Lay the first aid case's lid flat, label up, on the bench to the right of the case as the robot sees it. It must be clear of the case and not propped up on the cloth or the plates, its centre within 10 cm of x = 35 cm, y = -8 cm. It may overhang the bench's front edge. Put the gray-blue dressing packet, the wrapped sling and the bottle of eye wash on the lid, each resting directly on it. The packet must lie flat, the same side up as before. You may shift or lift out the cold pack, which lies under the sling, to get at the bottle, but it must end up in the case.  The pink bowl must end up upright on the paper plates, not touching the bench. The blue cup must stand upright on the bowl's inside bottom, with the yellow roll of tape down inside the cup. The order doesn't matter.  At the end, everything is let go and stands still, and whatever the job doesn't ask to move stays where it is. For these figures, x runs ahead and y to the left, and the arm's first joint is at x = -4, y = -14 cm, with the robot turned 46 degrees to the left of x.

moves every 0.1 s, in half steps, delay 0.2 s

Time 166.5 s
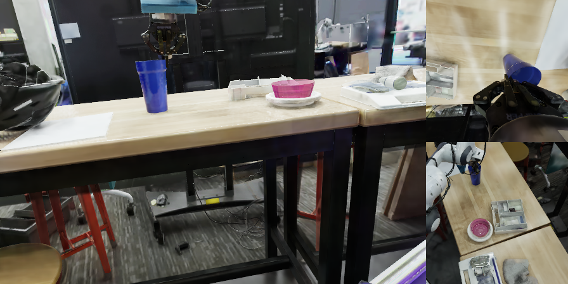C518 R464511467489598516403492477005e568453384

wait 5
R520474497
R538446495
R566420493
R585396497
R599404493
R607420492
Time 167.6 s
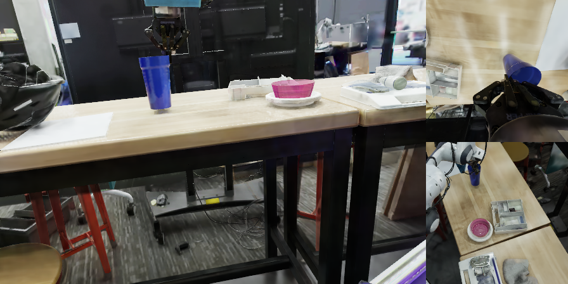C518 R468506466490599513403493477005e571451383

R608442489
R610460489506500501495
R610468489506500501495
R609472493509500502495
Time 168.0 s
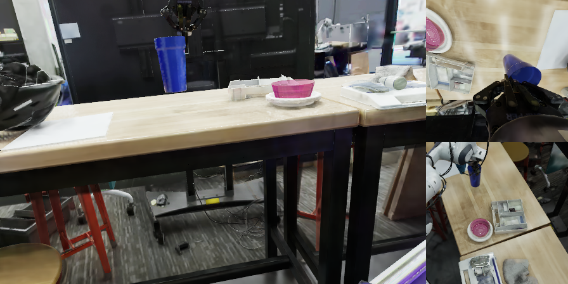C518 R481496465490599512403493477005e580442378

R582476499509500504495
R582474501512500506495
R587474502512500506495
R597470502512502506495
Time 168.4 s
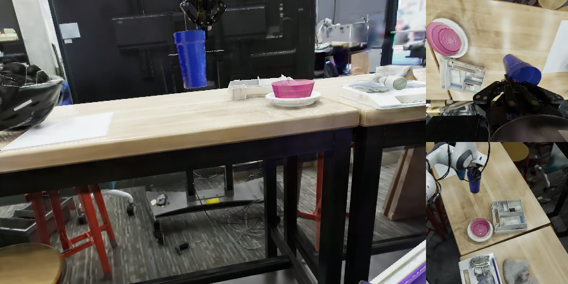C518 R495494462491599511403494477005e588435371

R579472504510502506495
R581470504510502506495
R583472505512500506495
R594472505512500507495
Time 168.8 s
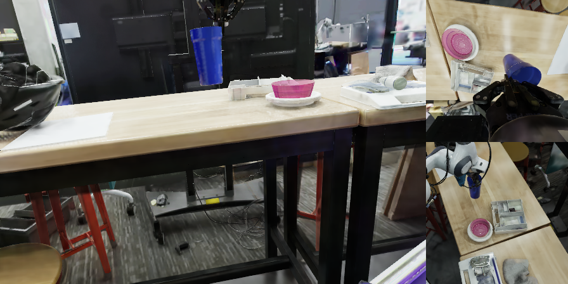C518 R507493461492599511403495477005e594431364

R576474509512500507495
R579474506512502507495
R583476505512500506495
R594476505512500506495
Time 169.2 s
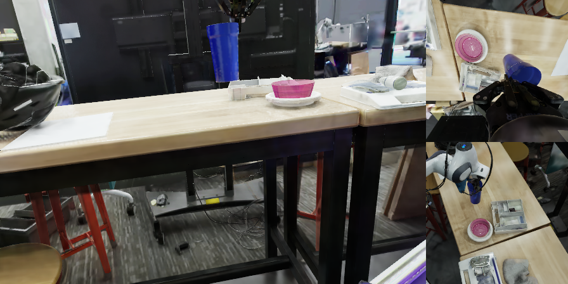C518 R517492460492599511403494477005e599428359

R576476507512500506495
R578478509512502507495
R582478508512502507495
R594480507512500507495
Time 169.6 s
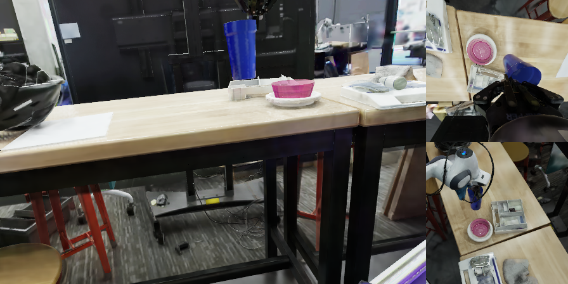C518 R529491459492599511403495477005e604427353

R576480509512500507495
R578480509512500507495
R582482508512500506495
R592482507512500506495
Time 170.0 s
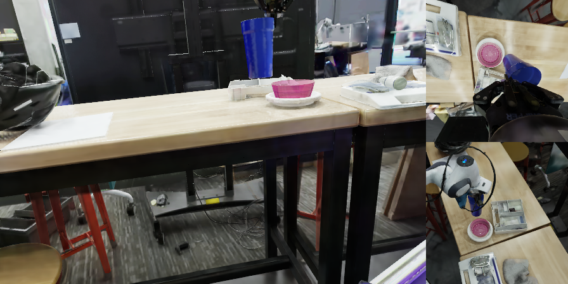C518 R542491457491599511403494477005e609426346

R574482509512502506495
R576490509512502506495
R579500506512500506495
R578504509514500505495
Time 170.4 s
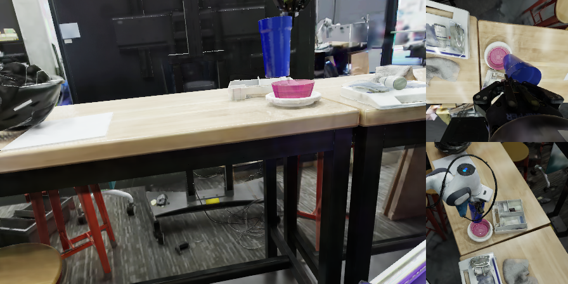C518 R553491456491599510403494477005e612425341

R558524511514500505495
R534536515514502505495
R516536515514500505495
R508534517514500505495
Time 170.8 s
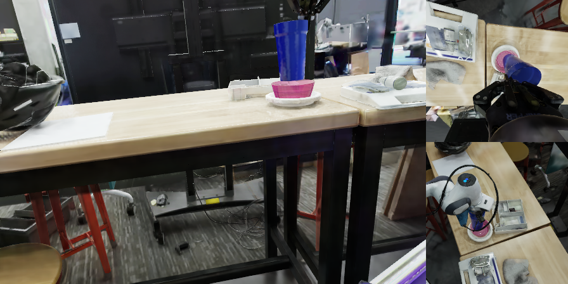C518 R562494455491599510403494477005e615426337

R506526519512500506495
R505516519512502506495
R505510521512502506495
R505504523514500505495
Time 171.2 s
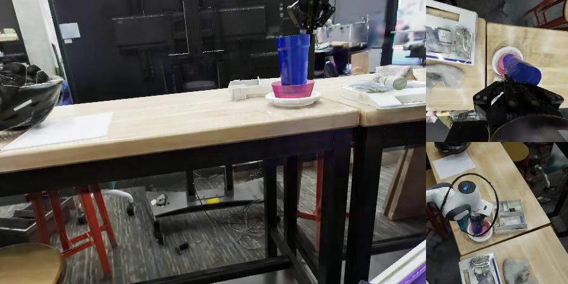C518 R564504454491599510403494477005e615426336

R505496523513500503495
R504494526511500504495
R503496524511500504495
R503502524511500504495
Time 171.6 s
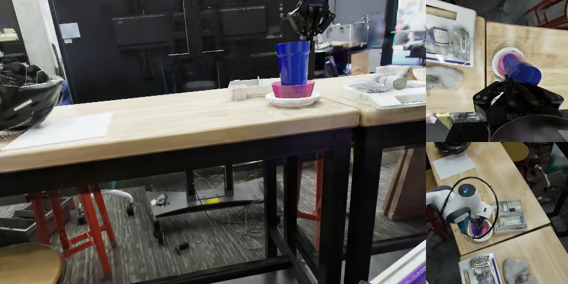C518 R564507454491599511403493477005e615426336

R503506524511500504495
R505506523511502504495
R505506523511502504495
R503506524511502504495
R503506524511502504495
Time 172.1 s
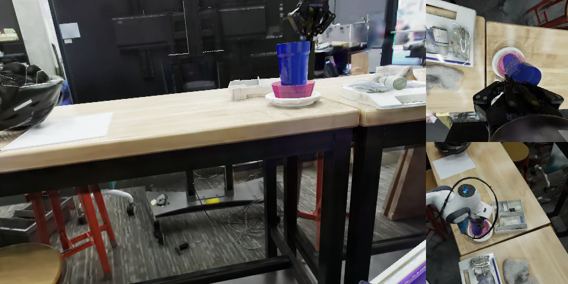C518 R564507454490599511403493476005e615426336

R503506524509502504495
R503506524509502502495
R503506524509502502495
R503504524509502502495
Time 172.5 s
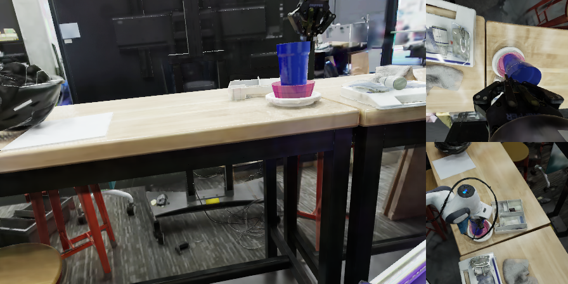C518 R564507454490599512403493477005e616426336

R503502524509502502495
R503498522509502502495
R503498522509502502495
R503498522509502502495
R503498522509502502495
R503498522509502502495
R503498522509502502495
R505498521509500502495
R505498519509500502495
R506498515506500501495
R507498511
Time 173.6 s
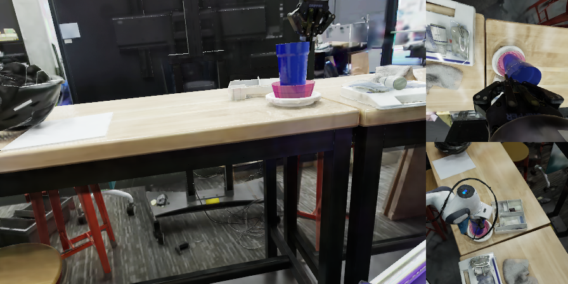C518 R563507455489598514403493477005e616426336

R506496507
R505496505
R505496503
R503496503
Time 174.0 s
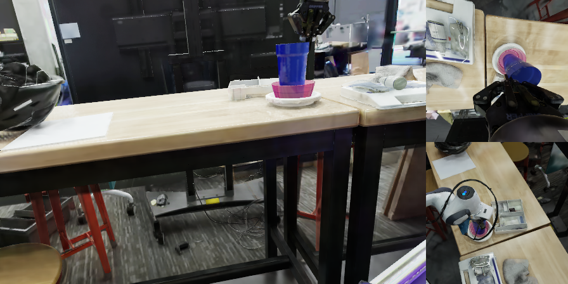C518 R564507457489598515403492477005e616426336

R502496501
hold
hold
hold
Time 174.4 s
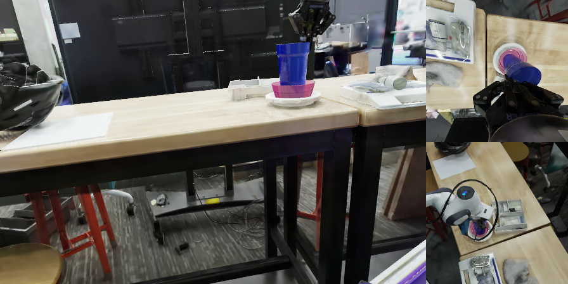C518 R564507457489598516403493477005e616426336

hold
hold
hold
hold
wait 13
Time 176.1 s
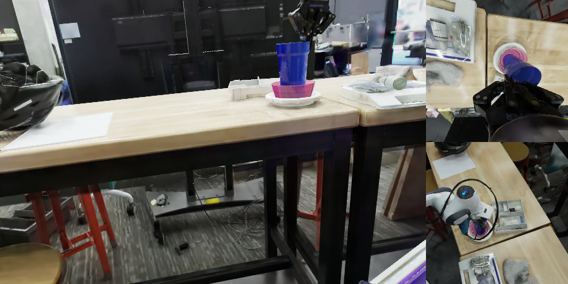C518 R564507457489598516403493476005e616426336

hold
R498500500500502502521
R498500500500502502521
R498500500500502502521
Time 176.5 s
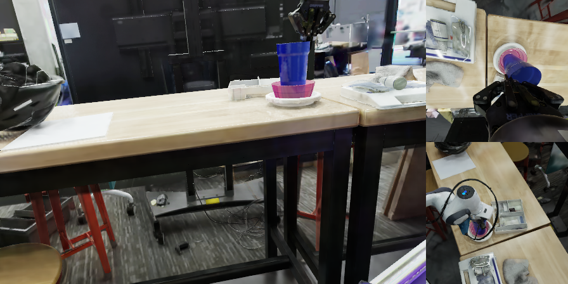C518 R564507457489598516403493476005e616426336

R498502499500502502512
hold
hold
hold
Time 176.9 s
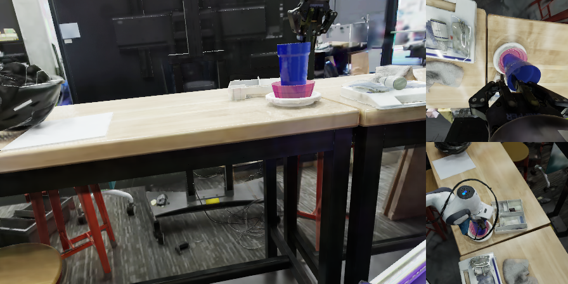C518 R564507457489598516403493476027e616426336

hold
hold
hold
hold
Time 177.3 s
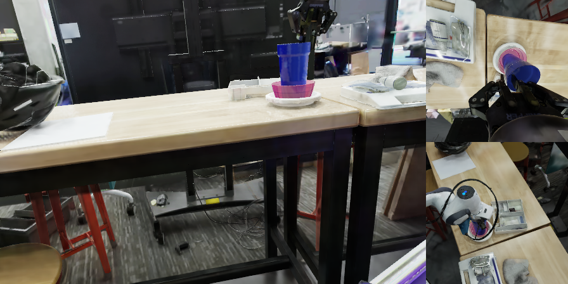C518 R564507457489598516403493477027e616426336

hold
R503482497
R505460495
R509428488500500500540
R512404483498500499540
R516388482498500499540
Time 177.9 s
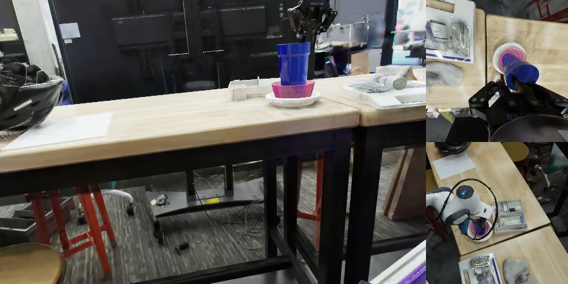C518 R564506457489598516403493477027e616426335

R516386482498500499540
R514420489497500497540
R511454495497500497532
R508482500495500497523
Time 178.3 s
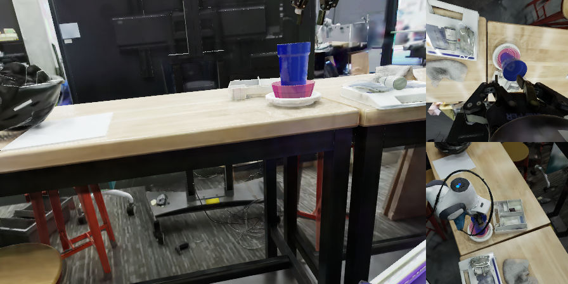C518 R565490454488598517403492477060e618427330

R507496503495500495515
R507498504495500495506
R505498505
R504498507
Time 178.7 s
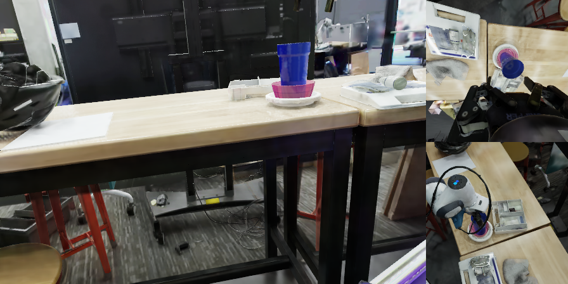C518 R566486453487598517403492477088e619427329

R504498509
R504500509
R506500507
R505500503
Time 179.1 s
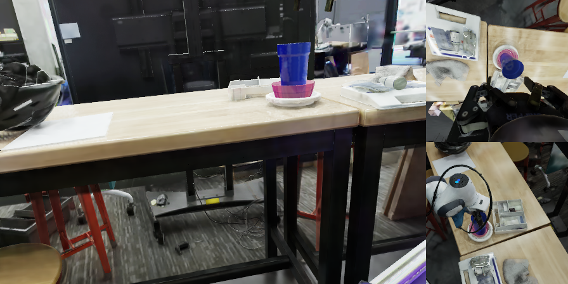C518 R566486453488598516403492477088e618427330

hold
hold
hold
hold
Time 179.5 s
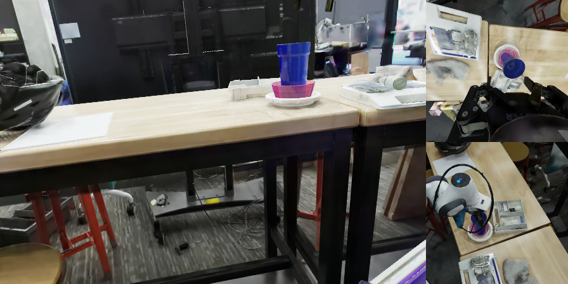C518 R566486454489598515403493477088e618426331

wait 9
R501502498
R501504498
R501504498
hold
hold
hold
hold
hold
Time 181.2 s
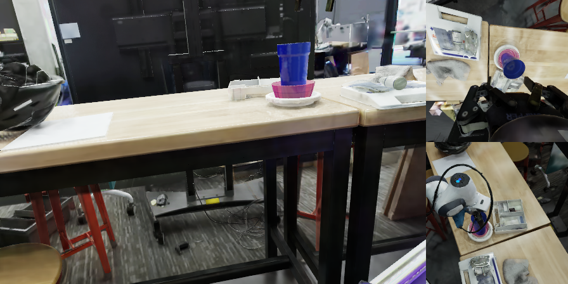C518 R567486453490598515403493477088e618426331

hold
hold
hold
hold
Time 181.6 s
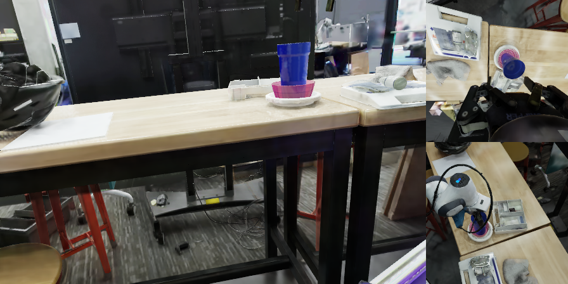C518 R567486453489598515403493477088e618426331

done
